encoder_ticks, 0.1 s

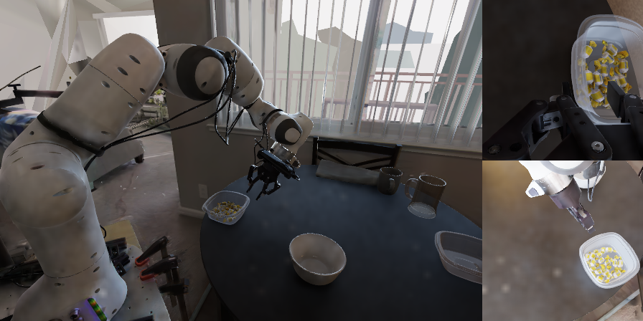R joints 6 48 2 -84 14 101 -30, 559 134 113, -53 18 -83, -40 81 43, 41. Camera 75 -506 624, 50 76 -42, 83 -56 -1
2113,2591,2071,1089,2205,3198,1711,41

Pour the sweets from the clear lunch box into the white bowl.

2111,2663,2077,1196,2188,3121,1690,42
